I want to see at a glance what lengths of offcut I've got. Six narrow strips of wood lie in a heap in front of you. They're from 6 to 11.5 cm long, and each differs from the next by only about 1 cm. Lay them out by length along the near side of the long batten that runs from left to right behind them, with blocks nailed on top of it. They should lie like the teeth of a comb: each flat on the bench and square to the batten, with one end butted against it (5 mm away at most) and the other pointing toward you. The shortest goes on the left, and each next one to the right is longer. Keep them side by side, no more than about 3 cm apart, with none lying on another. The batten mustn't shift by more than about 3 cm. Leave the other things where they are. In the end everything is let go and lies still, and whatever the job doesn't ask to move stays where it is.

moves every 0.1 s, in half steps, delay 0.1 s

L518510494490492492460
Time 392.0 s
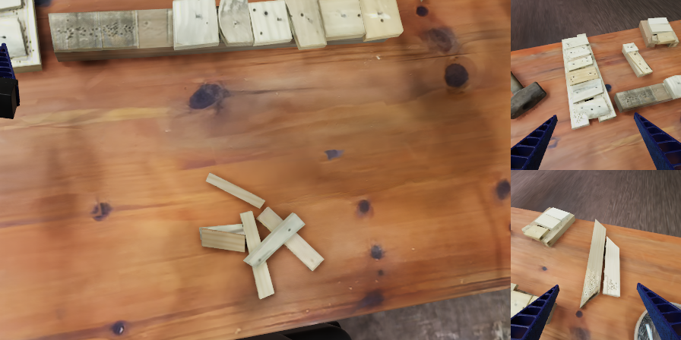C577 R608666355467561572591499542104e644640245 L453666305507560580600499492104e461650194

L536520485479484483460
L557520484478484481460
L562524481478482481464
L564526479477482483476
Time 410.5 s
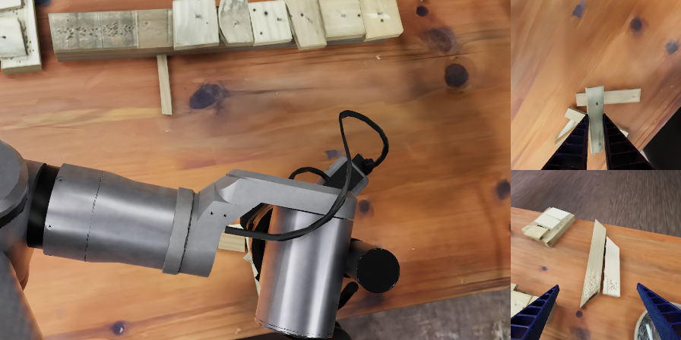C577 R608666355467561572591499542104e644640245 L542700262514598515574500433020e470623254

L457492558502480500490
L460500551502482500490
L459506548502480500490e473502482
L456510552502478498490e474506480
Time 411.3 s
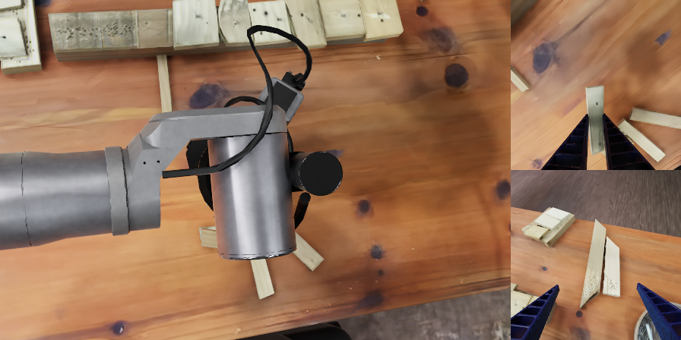C577 R608666355467561572591499542104e644640245 L527701280510597521589501455020e461621250

L469510540502472500490
L476512536502474500490
L479512532502474498490
L484510527500476498490
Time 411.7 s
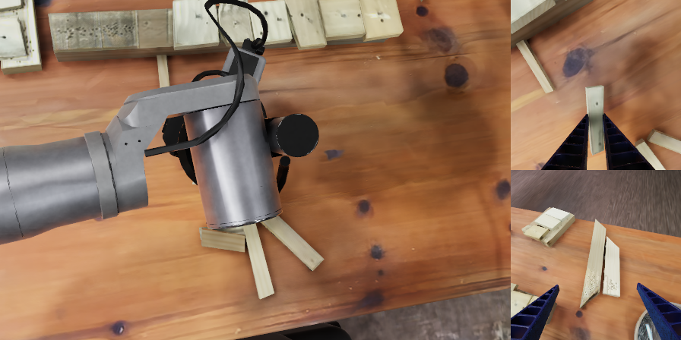C577 R608666355467561572591499542104e644640245 L522704288505597524596501473020e461622249

L484510525500474500490
L489508522502474500490e510520494
L489508520502476498490e510520494
L495506511500484498490
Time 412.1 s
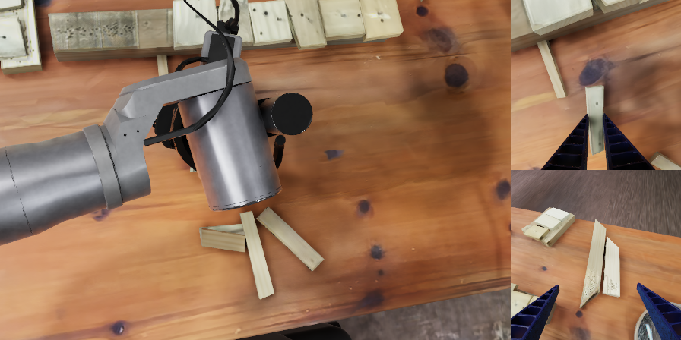C577 R608666355467561572591499542104e644640245 L519706292501597525600501491020e462624249

L495504511500484500490
L495506511500482498490
L495504511502486500490
L496504509502484500490
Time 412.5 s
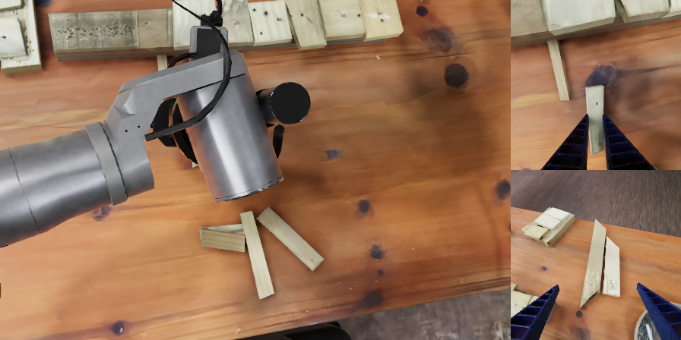C577 R608666355467561572591499542104e644640245 L518707294499597525600501502020e463626249

L498504510502480498490
L494504509500484500490
L496504507500494500490
L496504509
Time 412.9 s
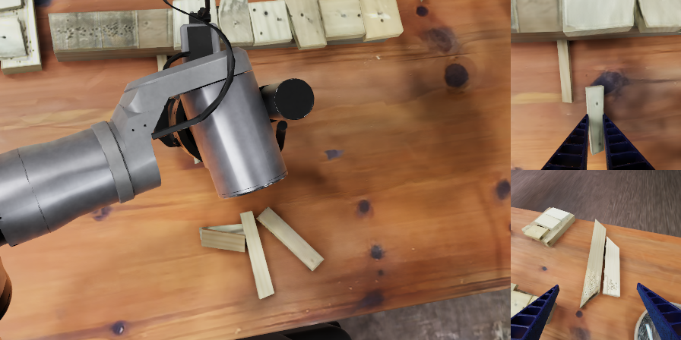C577 R608666355467561572591499542104e644640245 L518708295497597525599500512020e465627249

L498502508
L499500504
hold
hold
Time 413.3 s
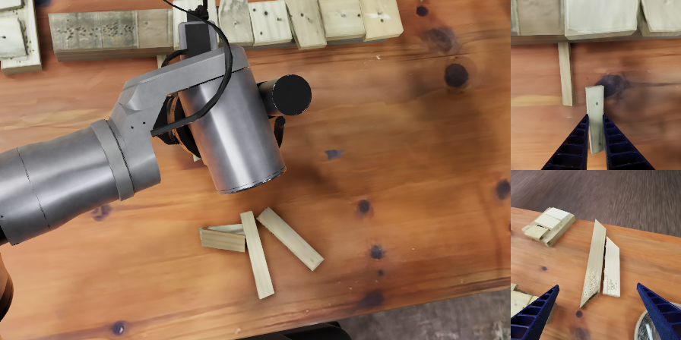C577 R608666355467561572591499542104e644640245 L518708296497597526599500512020e465627249

hold
L499500516
L496502530
L495502534
L497502532
L498502526
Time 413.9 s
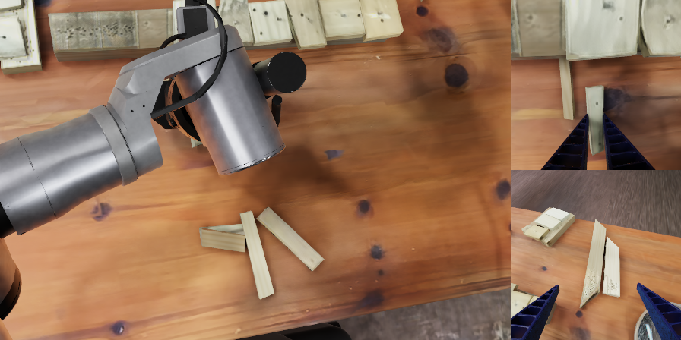C577 R608666355467561572591499542104e644640245 L517709302497597526599500512020e467627250

L497502524
L497502514
L499500512
L501500513498502500490
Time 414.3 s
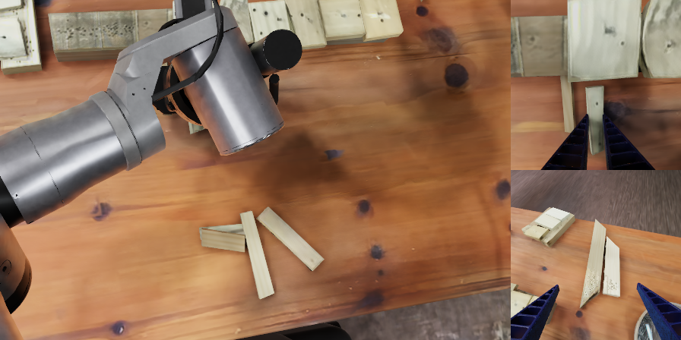C577 R608666355467561572591499542104e644640245 L516709306496597526599500512020e468626252

L500500510
L498500510
L500502510
L500500510
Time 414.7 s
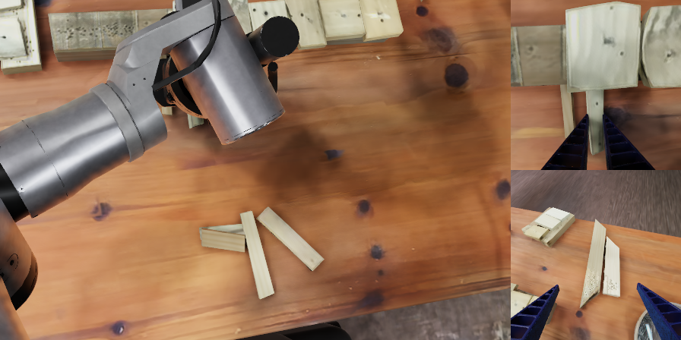C577 R608666355467561572591499542104e644640245 L516710308497597525599500511020e470626252

L500502508
L500504508
L501504504
hold
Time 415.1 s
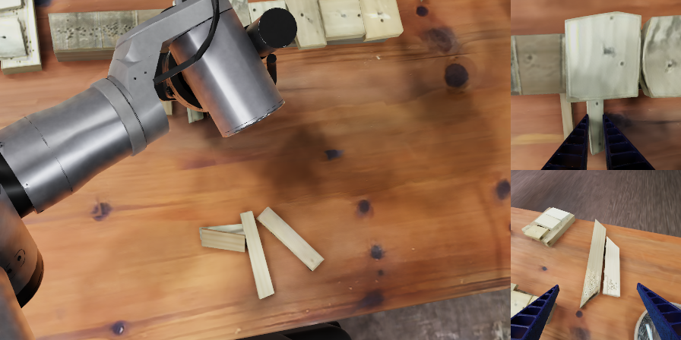C577 R608666355467561572591499542104e644640245 L516711309497597525599500511020e470626253

hold
hold
hold
L502498500500500500515
L500498500500500500515
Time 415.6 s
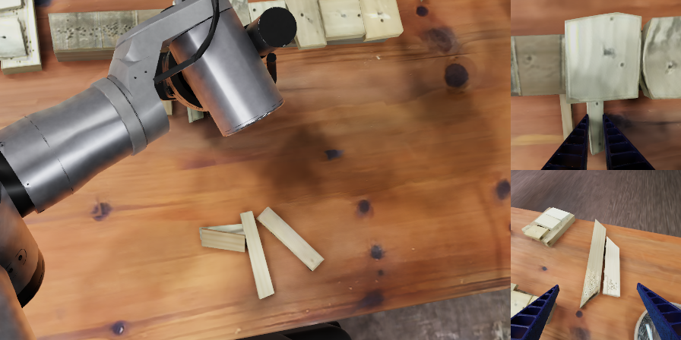C577 R608666355467561572591499542104e644640245 L516710310497597525599500511022e471626253

L500496498500500500511
L500494498
L500476498
L499458496
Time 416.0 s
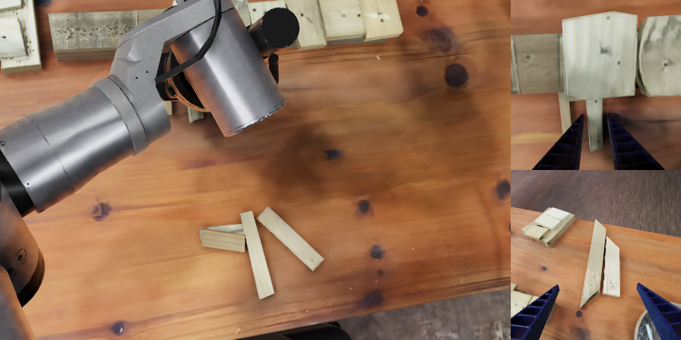C577 R608666355467561572591499542104e644640245 L516709309497597525599501511033e470625253

L510456473
L521464449497498497500
L519480459
L515492458
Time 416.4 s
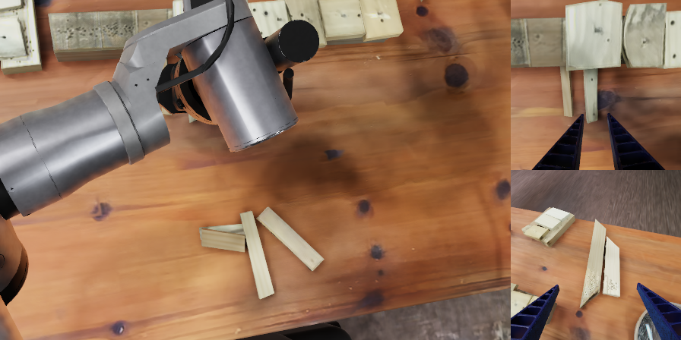C577 R608666355467561572591499542104e644640245 L520701302498597523599499512033e467624252

L519496443498498500500
L525498432494500499500
L525498434
L527500432496498499500e505522489
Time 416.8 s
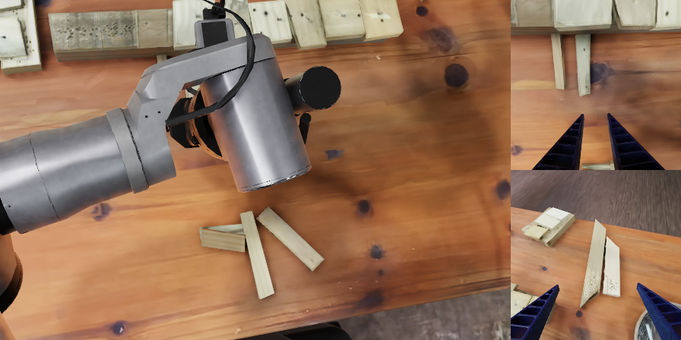C577 R608666355467561572591499542104e644640245 L524701290498598521599499514033e467626251

L526502438
L525502440496500499500
L524500436494498499500
L518500457
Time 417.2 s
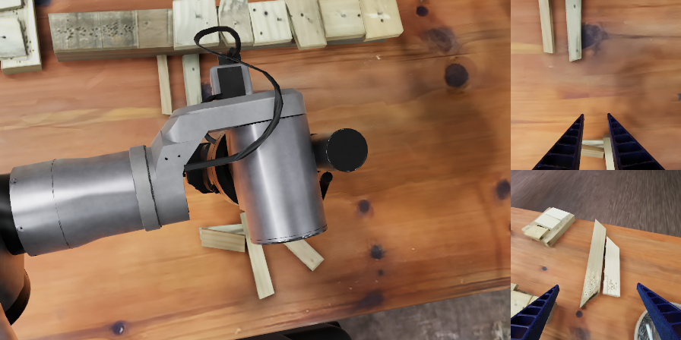C577 R608666355467561572591499542104e644640245 L529701276498598518599499516033e468629249

L514500462496500499500e504492509
L516502452496498499500e506490511
L516502452496500499500
L516502454494498501500
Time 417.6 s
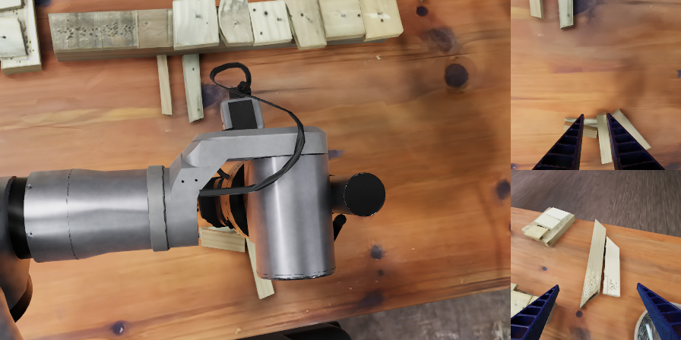C577 R608666355467561572591499542104e644640245 L532701268499599515598499517033e469629250

L517504459494498499500
L514506462494498499500e508492510
L511506468494496499500e507484516
L509502475494498499500
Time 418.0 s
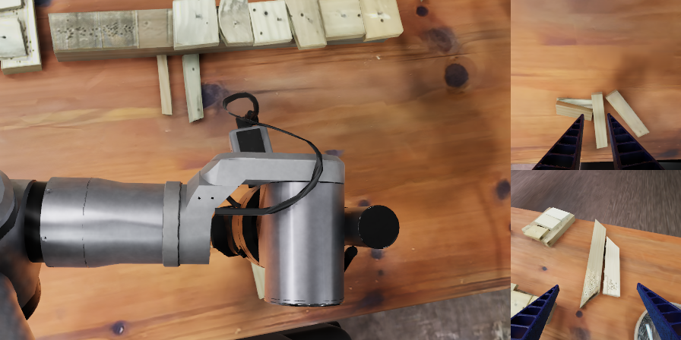C577 R608666355467561572591499542104e644640245 L535702260499599510598499520033e471630250

L507504477494498499500
L509506479494498499500
L505504485e506486511
L503504488496498501500e505482515
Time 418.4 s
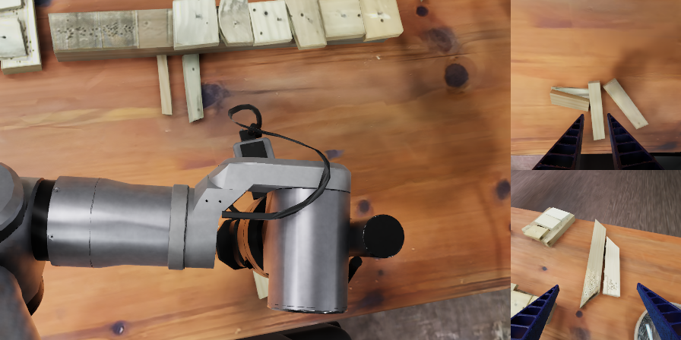C577 R608666355467561572591499542104e644640245 L537703255500600506598499522033e472629251

L499504494
L502504492498498500500
L504504491496498499500
L502504490494496499500e501492506
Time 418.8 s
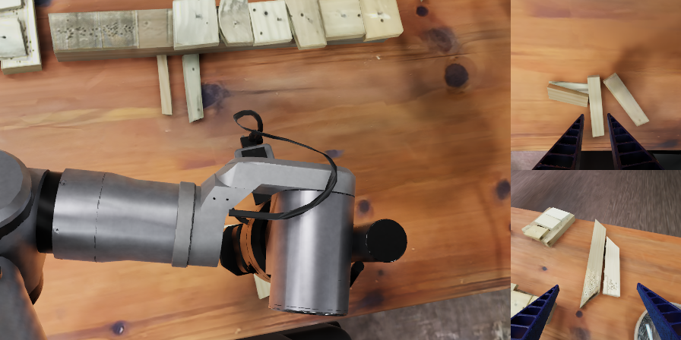C577 R608666355467561572591499542104e644640245 L537704254499600504597500522033e473627253

L504504493e502488509
L498504498498498502500
L500504492496498501500
L501502494
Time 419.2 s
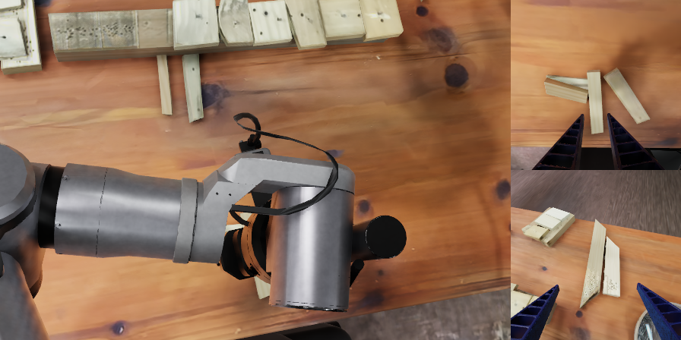C577 R608666355467561572591499542104e644640245 L538705252500600501597500524033e473627254

hold
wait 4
L500506502
L500510502500498500500
L500512502
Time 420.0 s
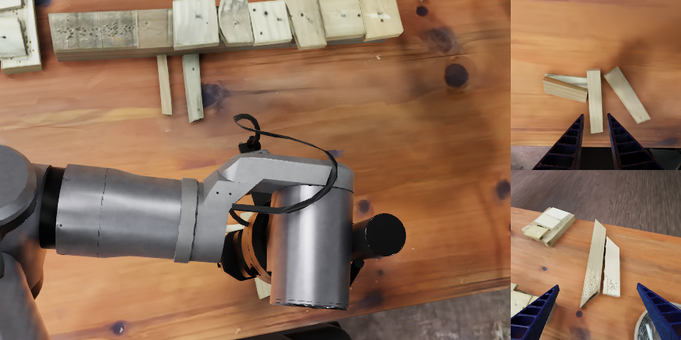C577 R608666355467561572591499542104e644640245 L538706252500600500597500525033e473627253

L500512502500498500500
L498512502
L498510502500498500500
L498510502
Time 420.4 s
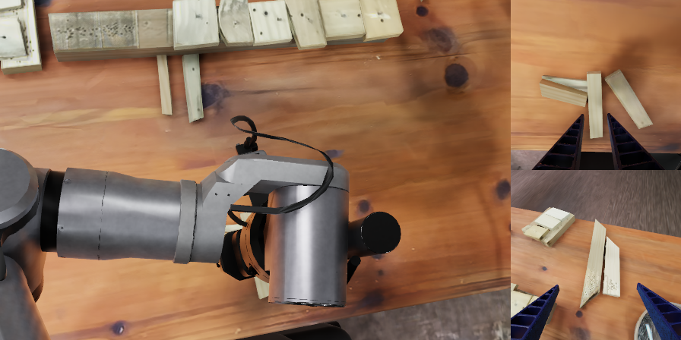C577 R608666355467561572591499542104e644640245 L538708252500600500596500526033e473628253

L498512502
L498512502
L500510502
L500506502
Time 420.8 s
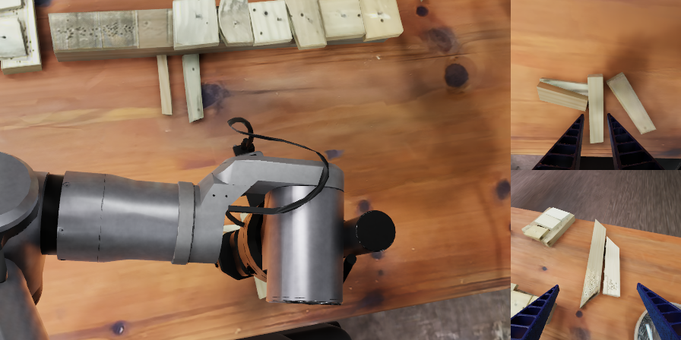C577 R608666355467561572591499542104e644640245 L538710253500600500596500527033e473629252

hold
hold
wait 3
L500500500500500500467
L500500500500500500467
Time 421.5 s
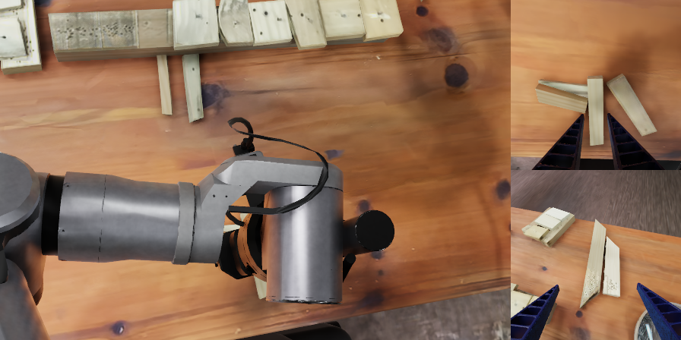C577 R608666355467561572591499542104e644640245 L538710253500600500596500527019e473629252

L500500500500500500481
L500500500500500500484
L500498500500500500484
L500496500500500500484
L500474502
L502454502
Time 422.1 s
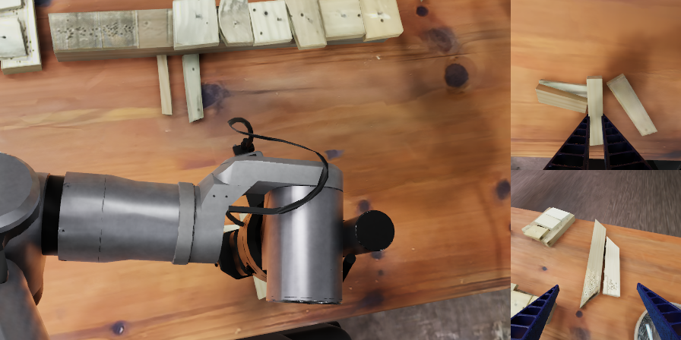C577 R608666355467561572591499542104e644640245 L538708252500600499596500527017e473628253

L501446533504502499490
L499446559506504501490
L498466575506502501490
L499488578506502499490
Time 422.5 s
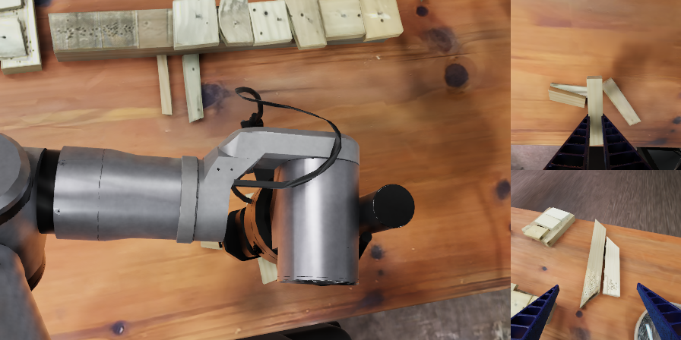C577 R608666355467561572591499542104e644640245 L538699262500600502597500524017e474623256

L497496559
L497498559504500501490
L500502566504502501490
L500504566506502501490
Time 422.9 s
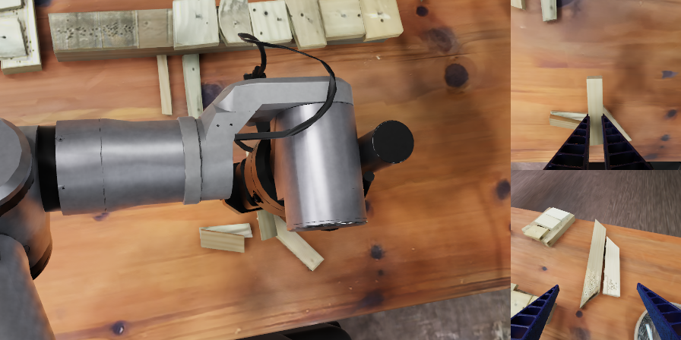C577 R608666355467561572591499542104e644640245 L538699275500600505598499522017e475620258

L500504557506502501490
L500506549506504501490
L498508545506504501490
L498508538506504501490
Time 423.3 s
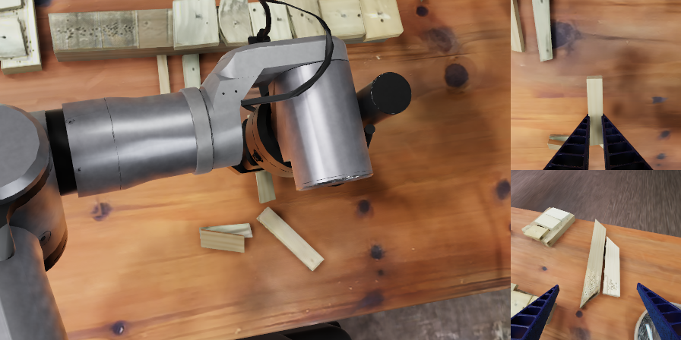C577 R608666355467561572591499542104e644640245 L538701285499600509598499519017e478619260

L499508534506504501490
L498508528
L499508524504502501490
L499504516
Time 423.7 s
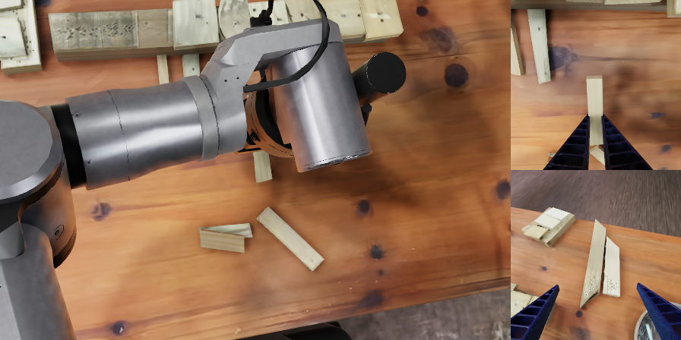C577 R608666355467561572591499542104e644640245 L537703291499599512599499517017e480619260

L499504512504504501490
L499506514504504501490
L500504510
L500502510504502501490
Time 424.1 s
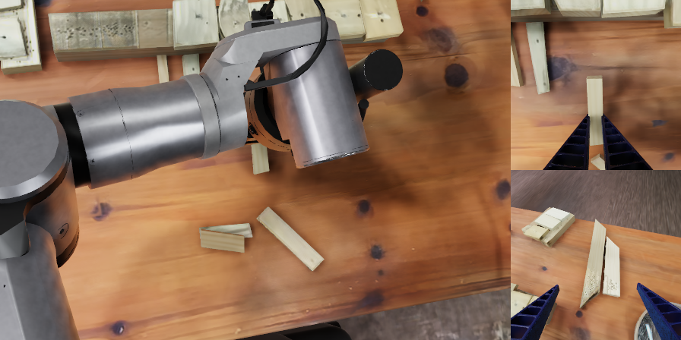C577 R608666355467561572591499542104e644640245 L537704293498599514599500515017e480619260

L500504510506504501490
L500504508
L503504507
L500504510
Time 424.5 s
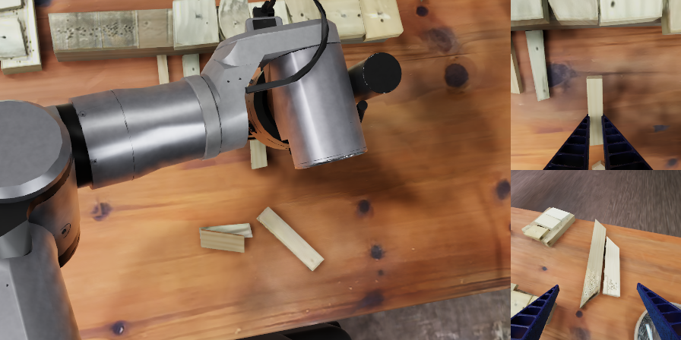C577 R608666355467561572591499542104e644640245 L537705295498599517599500513017e481619260

L501502506
hold
hold
hold
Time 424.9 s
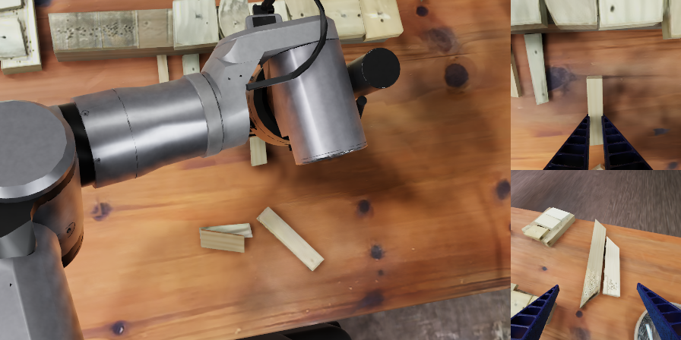C577 R608666355467561572591499542104e644640245 L537706296498599517599500513017e482619261

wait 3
L499504514496500499490
L496508528492500500490
L495506534492498500490
L496506530492498498490
L496506526492498498490
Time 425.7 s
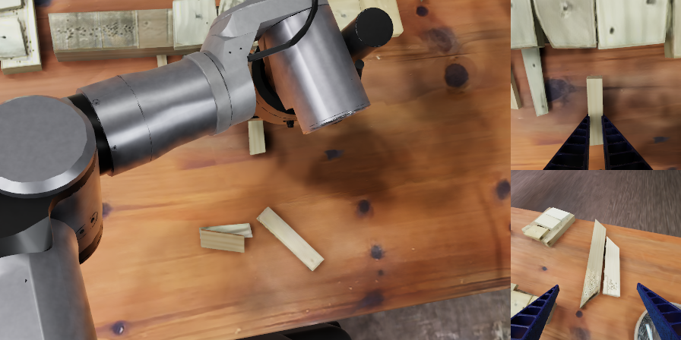C577 R608666355467561572591499542104e644640245 L536707301499599510599500512017e486619262

L497506524492496498490
L499502516
L497502514496498499490
L499502512494500499490
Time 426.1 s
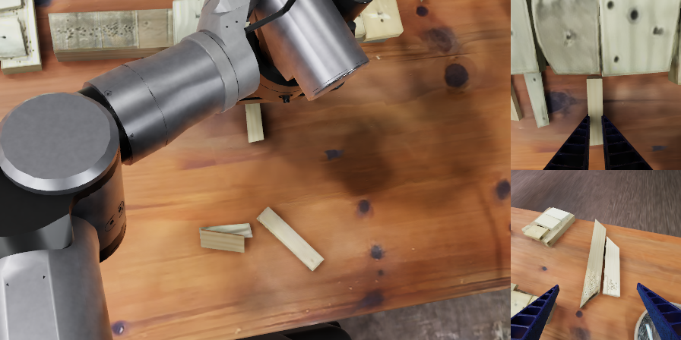C577 R608666355467561572591499542104e644640245 L536708304499600505599500513017e490619262

L499502512494498499490
L498502510494498499490
L498502510494498501490
L498502510496498501490
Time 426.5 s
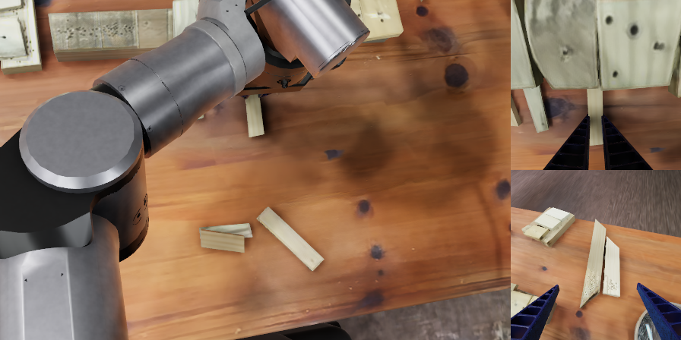C577 R608666355467561572591499542104e644640245 L536709306500600501599500514017e494619263

L498504508
L498506508
L501502504
hold
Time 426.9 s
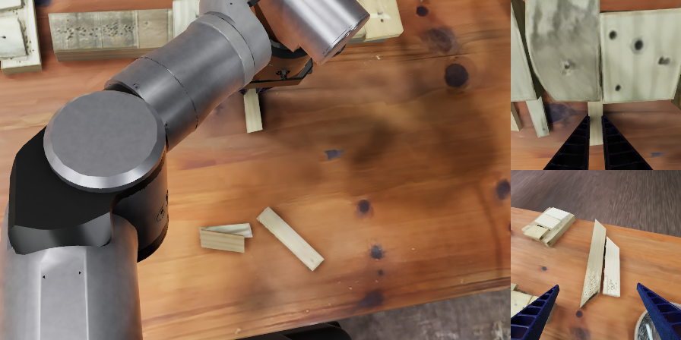C577 R608666355467561572591499542104e644640245 L536710308499600500599501514017e497619263

hold
hold
L500498500498500500518
L500498500498500500518
L500496502500500500513
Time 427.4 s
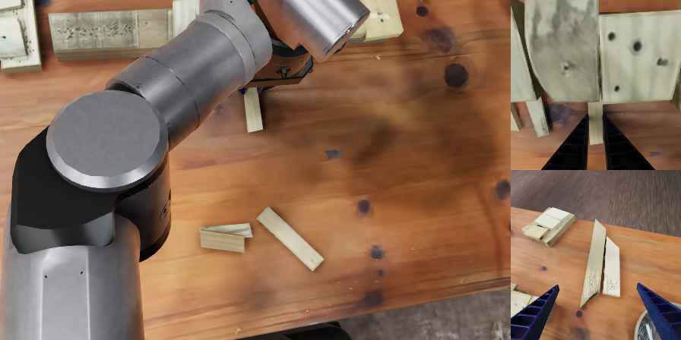C577 R608666355467561572591499542104e644640245 L536710308500600500599500514032e497618263

L500494500
L501478494
L503464486
L512468464502496500500
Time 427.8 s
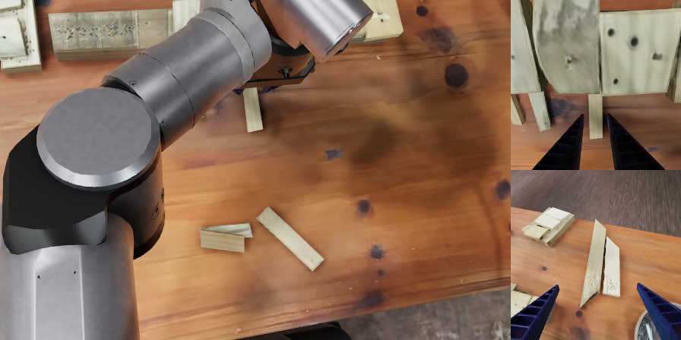C577 R608666355467561572591499542104e644640245 L536706306499600500599501515033e494618263

L517478442504490501500
L513492450
L513498450502496502500
L513500439503490505500
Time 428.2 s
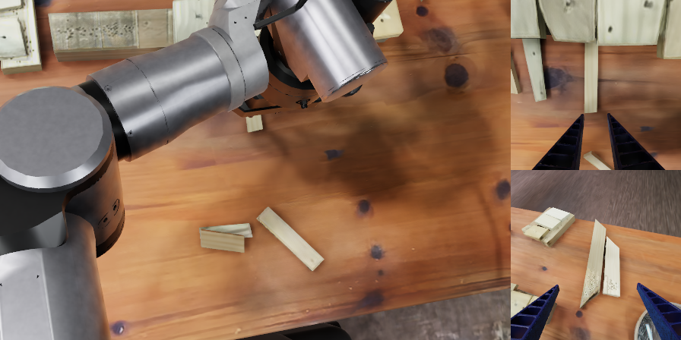C577 R608666355467561572591499542104e644640245 L539702297498600503597501523033e487618262

L516502436502494502500
L516502438502492502500
L514502434503488503500
L510502453502494502500
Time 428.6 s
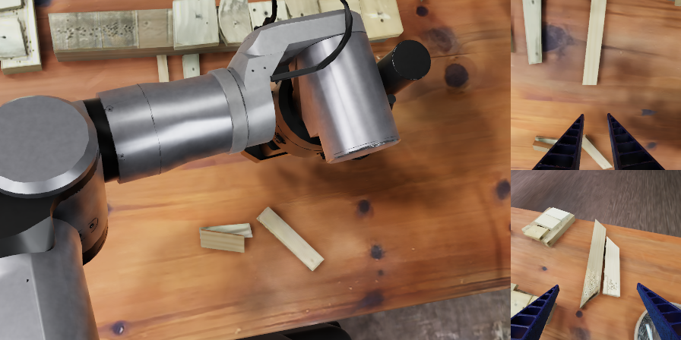C577 R608666355467561572591499542104e644640245 L543702283496600505595502532033e485620261

L509502457502492502500
L513502452503486503500
L517504442503488503500
L513504452503486503500
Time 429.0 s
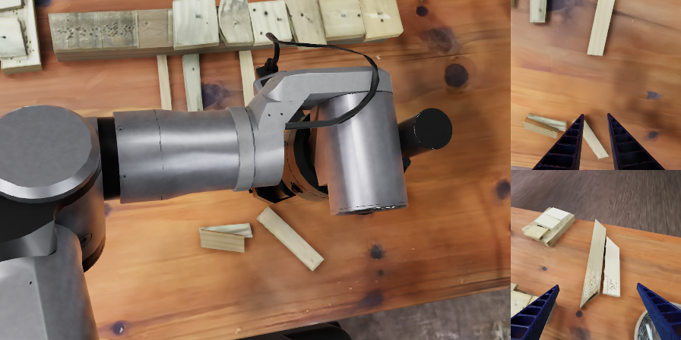C577 R608666355467561572591499542104e644640245 L545702274494600507591503541033e486623260

L512506455503486503500
L509506461503486503500
L508506465503488503500e516498503
L508506471503486503500e519492508
